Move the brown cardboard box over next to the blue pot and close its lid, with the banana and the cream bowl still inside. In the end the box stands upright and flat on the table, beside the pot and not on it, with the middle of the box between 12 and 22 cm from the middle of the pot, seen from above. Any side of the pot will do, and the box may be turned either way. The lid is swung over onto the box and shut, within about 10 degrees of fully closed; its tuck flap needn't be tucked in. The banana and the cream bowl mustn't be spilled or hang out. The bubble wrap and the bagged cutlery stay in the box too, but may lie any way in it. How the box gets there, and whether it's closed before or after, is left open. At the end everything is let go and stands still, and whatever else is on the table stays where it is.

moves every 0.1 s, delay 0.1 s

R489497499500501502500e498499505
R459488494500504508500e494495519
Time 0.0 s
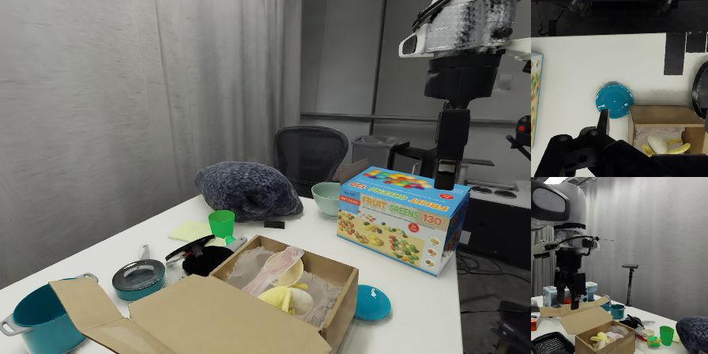C519 R559538345504600498447501415088e656453282

R420476486500508515500e485492535
R385465474497512521500e472489549
R369461464495514522500e459488553
R402472473494511515500e463490539
R414477474494511512500e459493531
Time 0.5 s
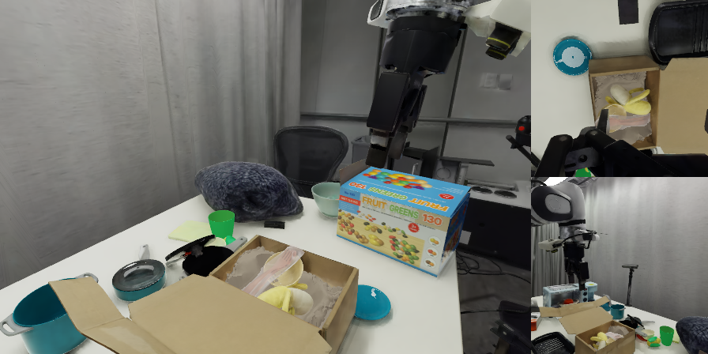C519 R530528337483598499441489420088e652451291

R435483482494509509500e466495521
R456487489496507506500e477497514
R475491494497504503500
R487494499498503502500
R492495500498502502500
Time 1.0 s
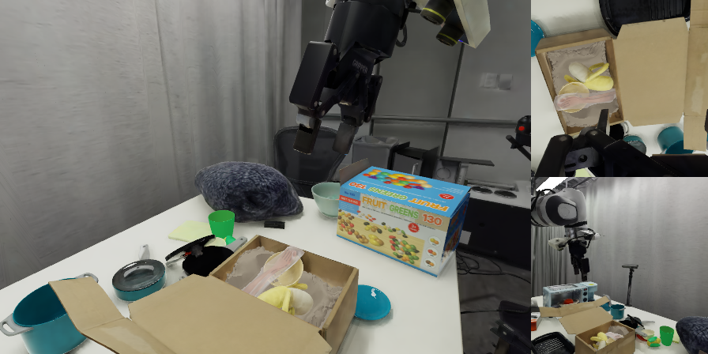C519 R511524331474597496436480426088e643449298

R494496500
R495497499
R495498498
R497499499
R498499499
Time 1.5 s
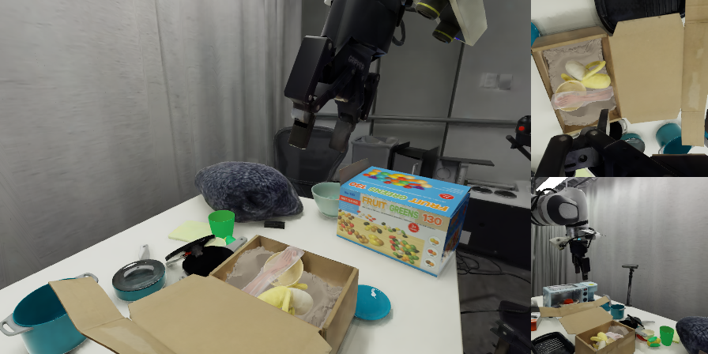C519 R510523331473596495436478427088e643449299

hold
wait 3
R502508502500507498500
R504515503500513497500
R509530506501526495490
R513543510503535493490
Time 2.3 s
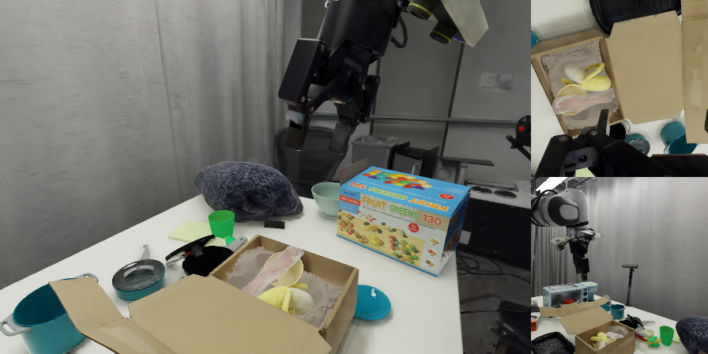C519 R510524331474596495429477433087e641449299

R518553512504543492484
R520557513504546491492
R521558514504548491486
R522557515504548491492
R521557516504549491487
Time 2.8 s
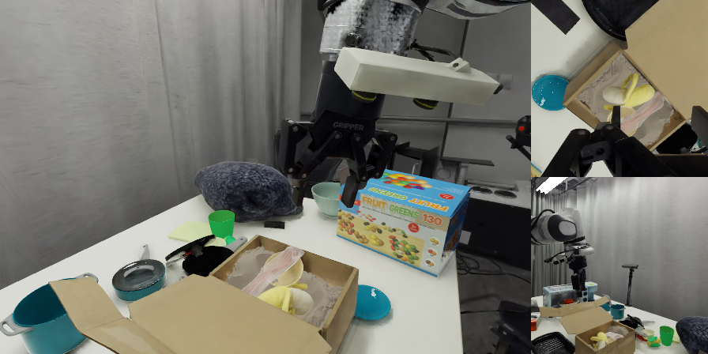C519 R514543334486599508403487481065e635449297

R521557516504549491493
R519554515504547492488
R519552514504545492493
R516541512503535493492
R513531510503527494500
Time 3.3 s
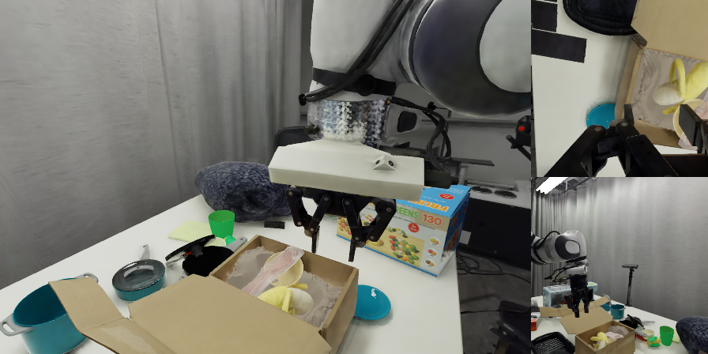C519 R520563338503599513408498540047e624449299

R509516508503516496500
R505506507503508498500
R504500505502503498500
R504497505
R505498505
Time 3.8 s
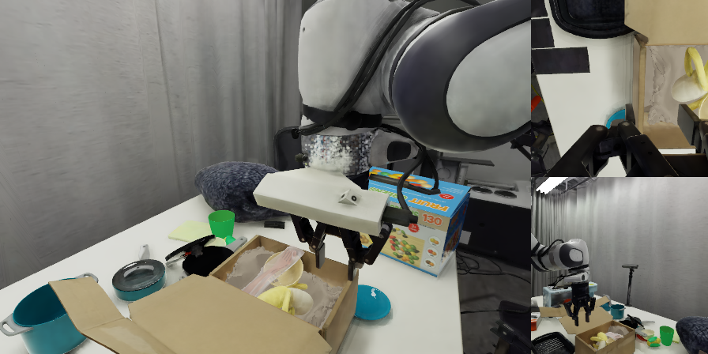C519 R522569339508599512417500556046e619450301

R506498504
R506499503
R505499502
R504499501
R502498500
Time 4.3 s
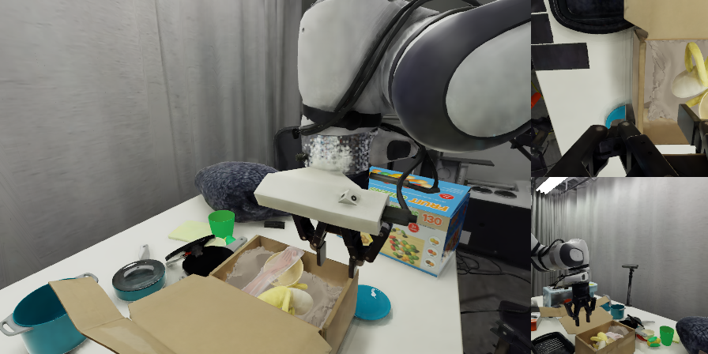C519 R522569340509599514417500556046e619450301

R501498500
hold
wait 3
R501511500
R502523499
R502542499
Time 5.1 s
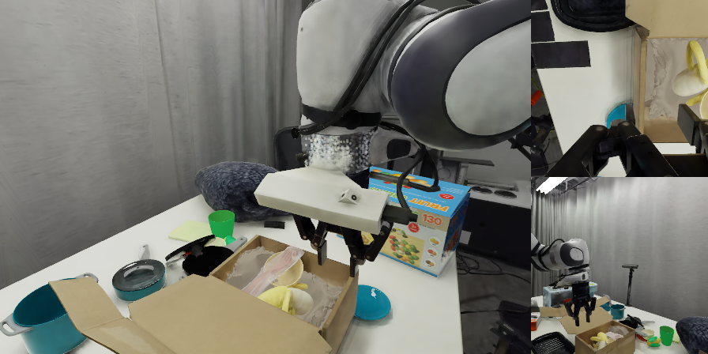C519 R523569340510598514417501556046e618450301

R502559499
R500566499500500502495
R499567500500500502495
R498555501500500502494
R498543501
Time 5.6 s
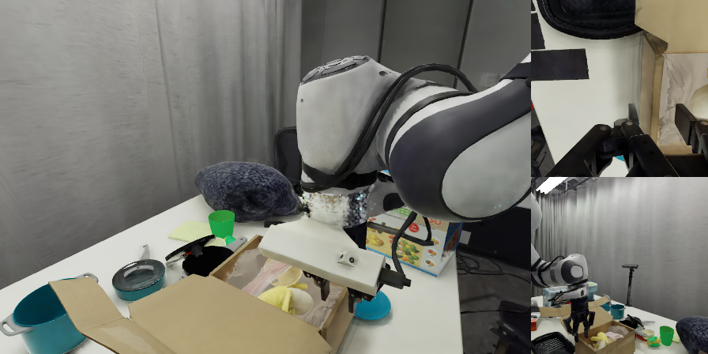C519 R524587340512598514417502556040e610453304

R497526501500500503491
R497514501500500503492
R498506501500500503485
R498503502500500503491
R498502502500500503472
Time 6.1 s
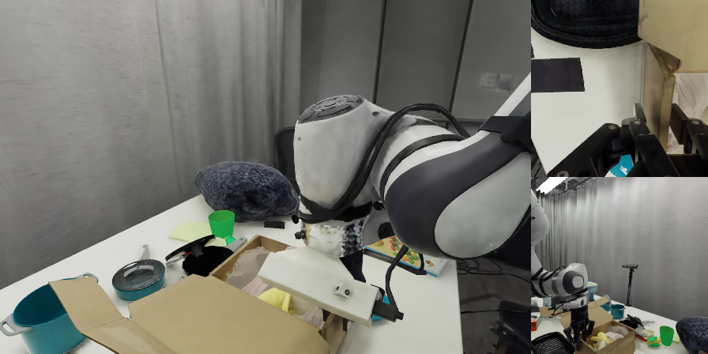C519 R524595340512598514417502556025e604455306

R498502502500500503479
R499502501500500502481
R500502500500500502491
R500502499500500502491
R500502499500500502491
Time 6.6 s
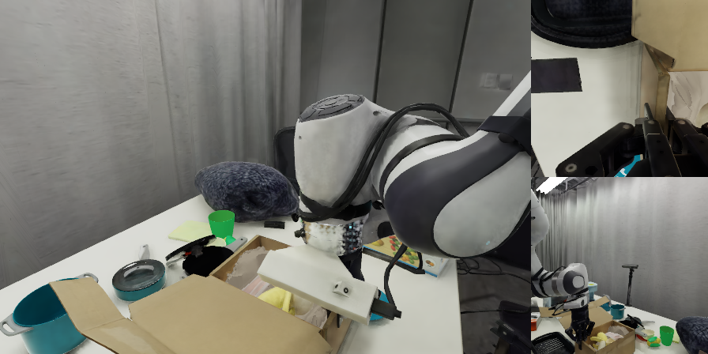C519 R523594340511598514417501556009e605455307

R500502499
R500502499
R500502499
R500502499
R500502499
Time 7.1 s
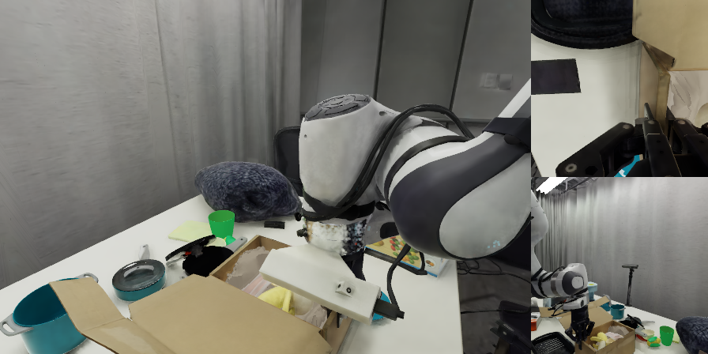C519 R523594340509599514417500556009e605455306

R500502499
R500502499
R500502499
R500502499
R501493499
R501484499
R504466497
R508449494
R509428493
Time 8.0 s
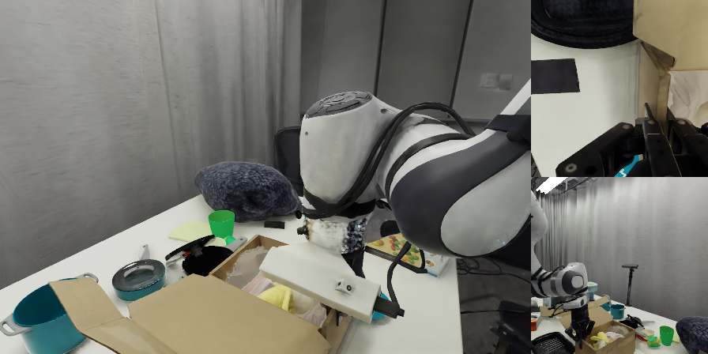C519 R523593340509598515418499557009e607454305

R510414493
R509412493
R507416494498498498491
R505433494498498498491
R503449494497498498491
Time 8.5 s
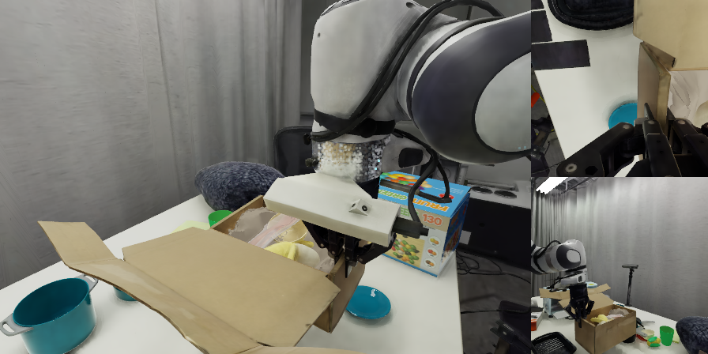C519 R525568340508598517419497558009e621450300

R503468494497498497491
R502480494497497497491
R502486494497497497491
R501488494497497497491
R501488494497498497491
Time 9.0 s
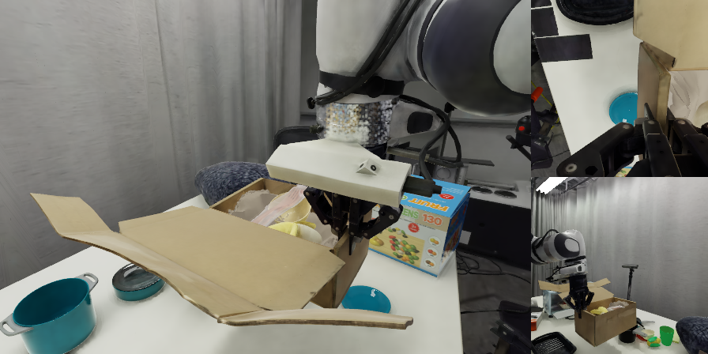C519 R525560340508598517418496558009e626449298

R501488494497498497491
R501489495497498498491
R501492496
R501495498
R502498499
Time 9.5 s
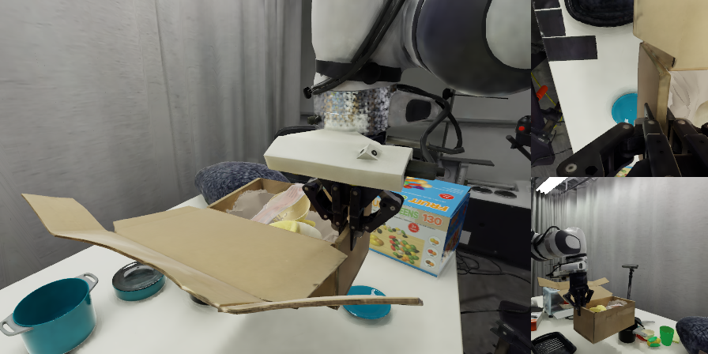C519 R525558339509599514417500556009e627449298

hold
hold
hold
hold
hold
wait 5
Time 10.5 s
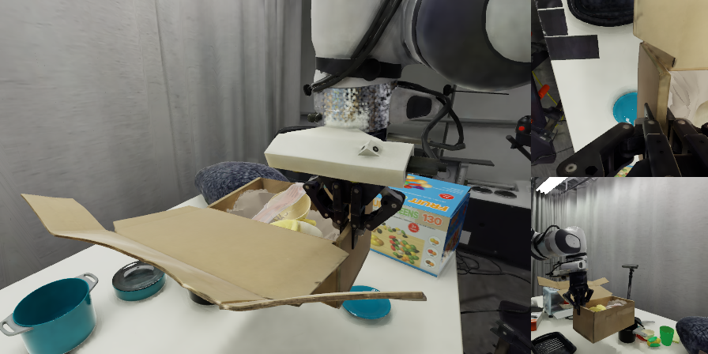C519 R525557339510599514417500556009e627449298

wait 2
R494501500500496500491
R487501502500491500491
R473501504500482500491
R460501508500474501491
R447501510501469501491
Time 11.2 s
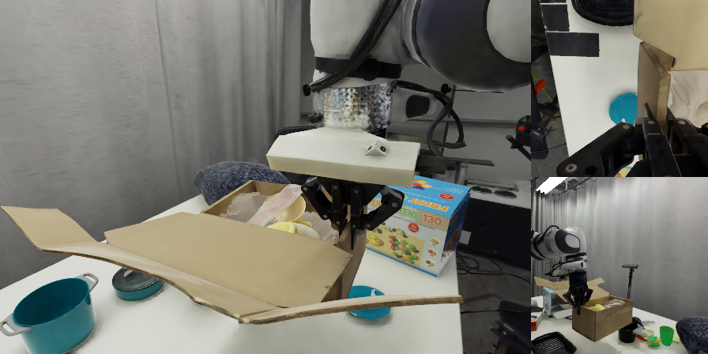C519 R524557338509599514412501547009e626449298

R440503512501466501491
R437504513502464500491
R436505514502463500491
R436505514502463500491
R436505514502463500491
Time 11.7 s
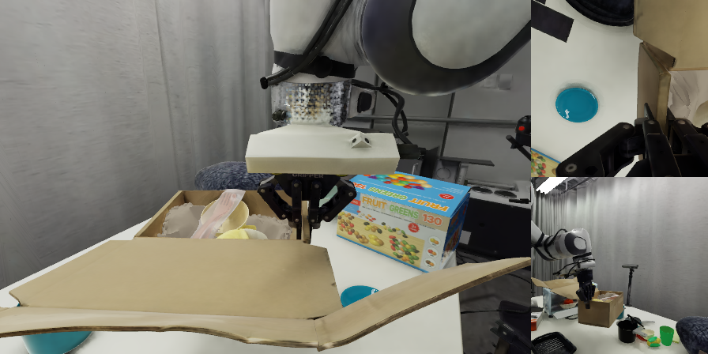C519 R507556341501599515400500507009e616451301

R435504514502463500491
R435504513502462500491
R435505512502463500491
R435506511501463500491
R435506511500463501491
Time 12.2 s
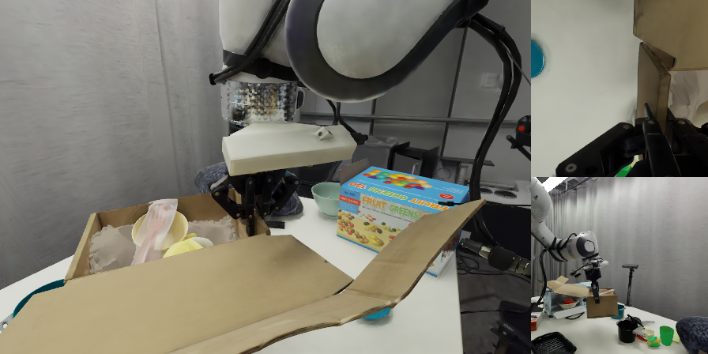C519 R489556344494599516408500461009e604455305

R434506512500463501491
R434507513500464501491
R435508513500464501491
R437522511500466500491
R441536510499467500491
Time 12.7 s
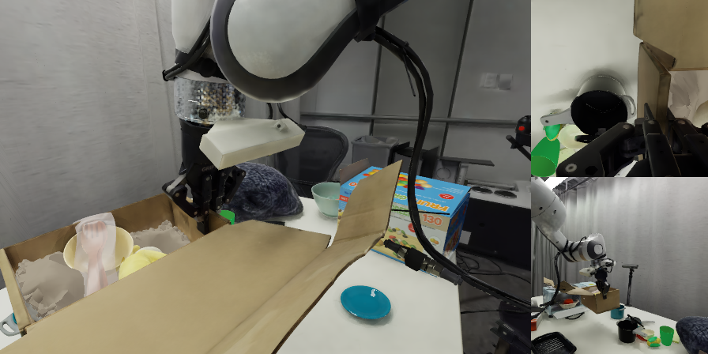C519 R470556347487598512435500424009e592463311

R454555508499476499491
R465568506499484500491
R474574505500491501491
R481575503500495501491
R486567502501497501491
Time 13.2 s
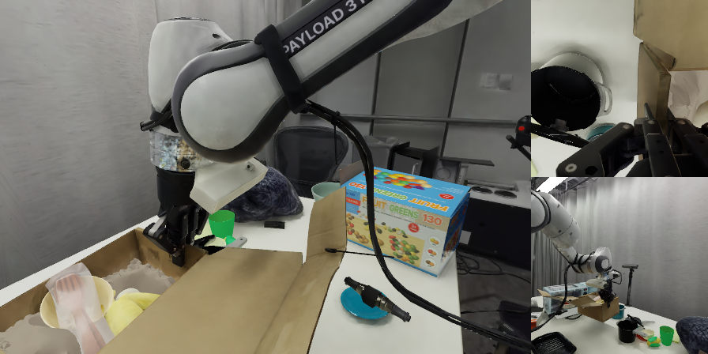C519 R459575349486599507456500410009e580474316

R489559503
R491544504
R492533505
R493520505503499501491
R493512505503499501491
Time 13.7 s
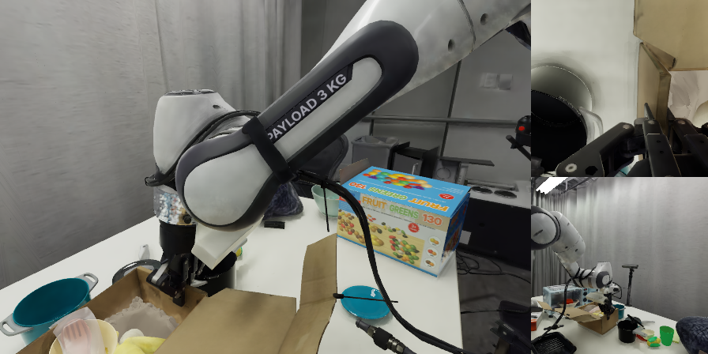C519 R458592348485599505457498410009e574481319

R494508505503499501491
R494507505503499500491
R494507505503499500491
R495507505503499500491
R495507504503499500491
R495506502
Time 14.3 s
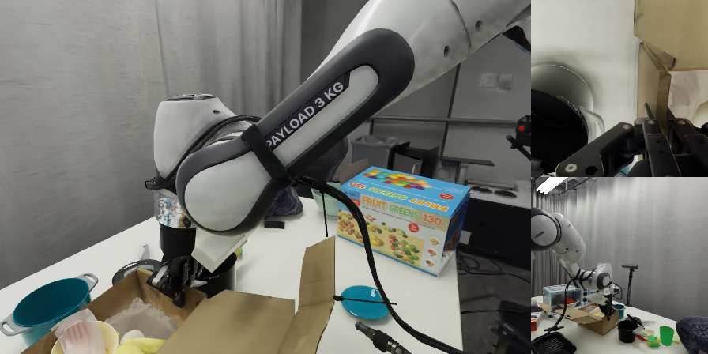C519 R457593349485599506458499409009e573482319

R496504500
R498503499
R500503499
R501502500
R502501500
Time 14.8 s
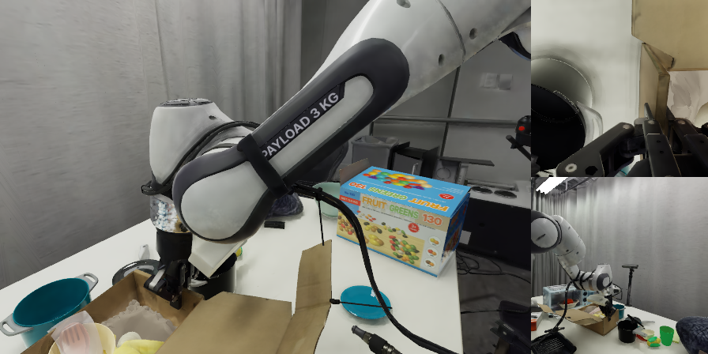C519 R456594350485599507459500409009e572483319

R502501500
R502501500
R502501500
R502501500
R502501500
R502501500
R502501500
R502501500500501500515
R502501500500500500515
R502487500500500500515
R501473500500500500507
R507451501494500501500
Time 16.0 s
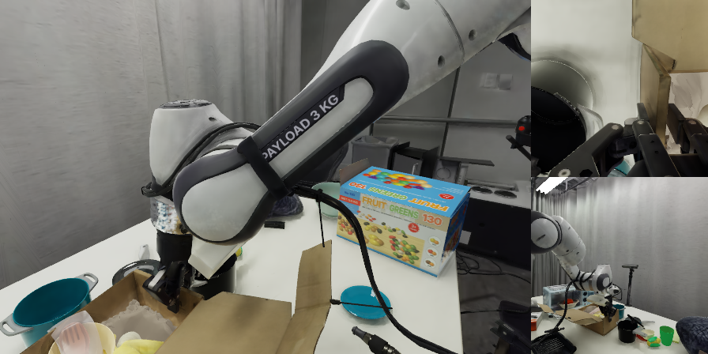C519 R456595350485599507458500409024e573483319

R513433501489499502500
R530439503476499503507
R544452504465497505507
R554469505458496507511
R558480505455495509505
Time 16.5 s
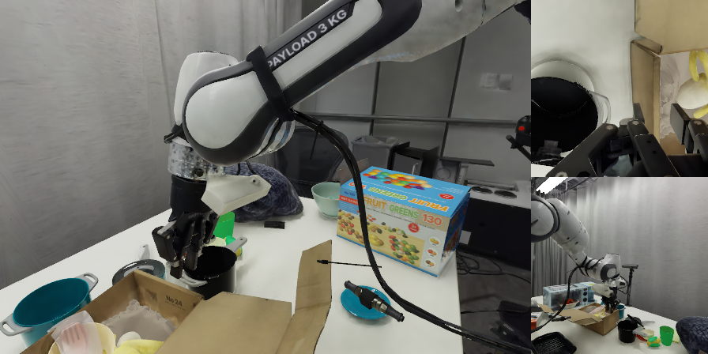C519 R461578353480597486455479413032e581476324

R554488498454495510507
R548491490454495511500
R539498481455496513500
R531504476456496514500
R525509474457497514500
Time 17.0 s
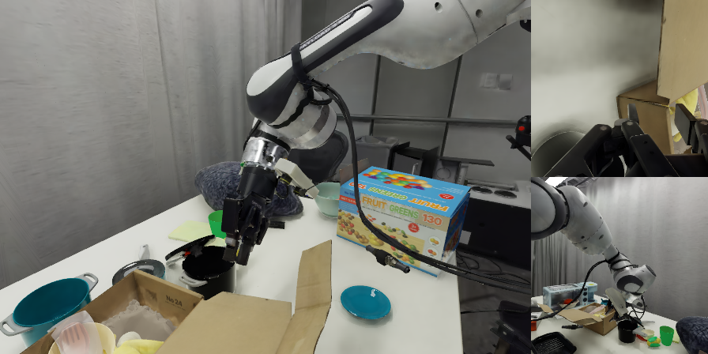C519 R482579356473573437458433439040e592477341

R521510475458498514500
R513504480466499514500
R506497486473499513500
R497487493483499511500
R491480497490499510500
